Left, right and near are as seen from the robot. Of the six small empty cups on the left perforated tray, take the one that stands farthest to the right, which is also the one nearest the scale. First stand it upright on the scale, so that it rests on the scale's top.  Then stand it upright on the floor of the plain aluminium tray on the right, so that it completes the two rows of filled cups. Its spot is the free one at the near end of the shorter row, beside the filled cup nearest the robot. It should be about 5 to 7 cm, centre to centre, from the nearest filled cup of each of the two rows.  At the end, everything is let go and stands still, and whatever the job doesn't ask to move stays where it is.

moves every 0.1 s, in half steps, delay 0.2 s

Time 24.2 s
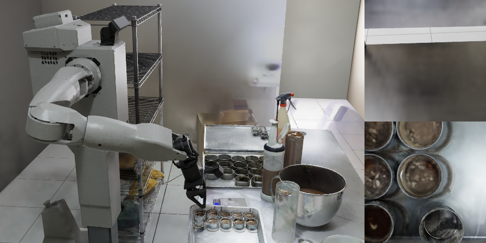C520 R517696571535594499493501400068e394622555 L520741755591538484484498401089e363710775 E500551

R483484505500502488500
R494494503
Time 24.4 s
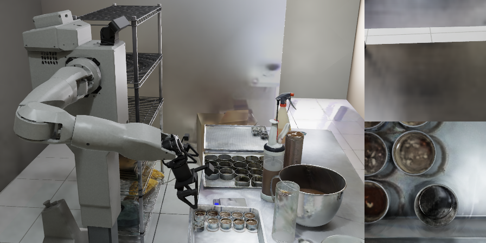C520 R510694571541591497492500400088e384621555 L520741755591538484483498401089e363710775 E500551

hold
hold
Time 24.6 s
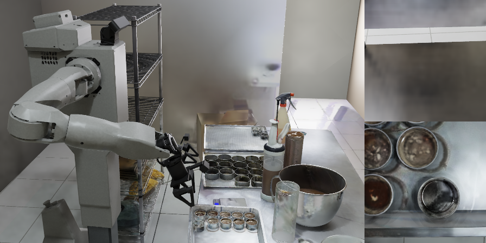C520 R508693572544590497492501400088e380621555 L520741755591538484483498401089e363710775 E500551

hold
hold
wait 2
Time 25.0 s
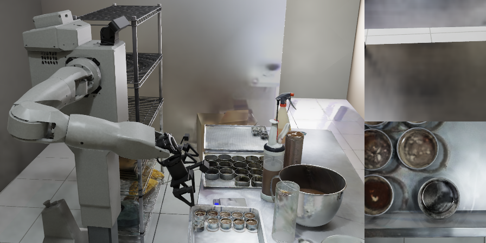C520 R508693572544590497492501400088e380621555 L520741755591538484483498401089e363710775 E500551

hold
hold
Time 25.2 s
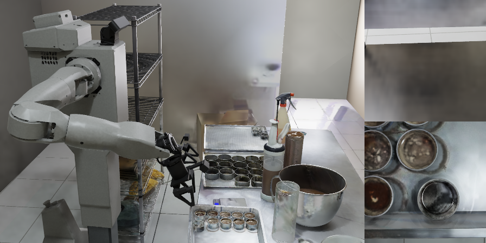C520 R508693572544590497491501400088e380621555 L520741755591538484483498401089e363710775 E500551

hold
hold
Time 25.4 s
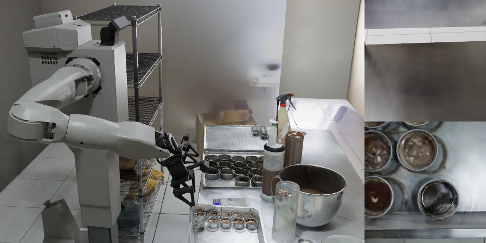C520 R508693572545589497491501400088e380621555 L520741755591538484483498401089e363710775 E500551

hold
hold
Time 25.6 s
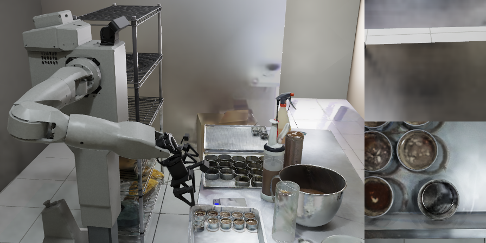C520 R508693572545589497491501400088e380621555 L520741755591538484483498401089e363710775 E500551

hold
hold
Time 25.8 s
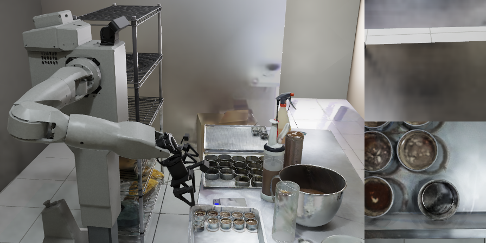C520 R509693572545589497491501400088e380621555 L520741755591538484483498401089e363710775 E500551

hold
hold
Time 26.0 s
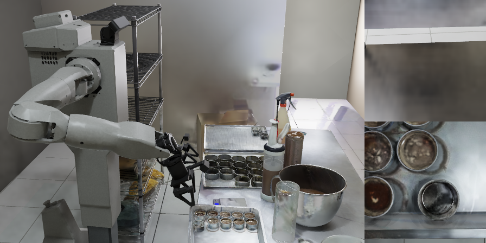C520 R509693572545589497491501400088e380621555 L520741755591538484483498401089e363710775 E500551

hold
hold
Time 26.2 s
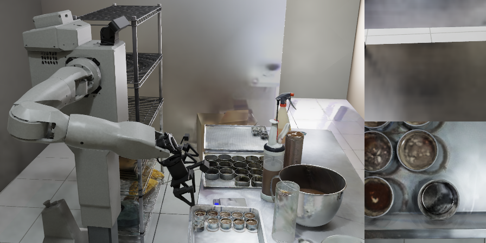C520 R509693572545589497491501400088e380621555 L520741755591538484483498401089e363710775 E500551

done
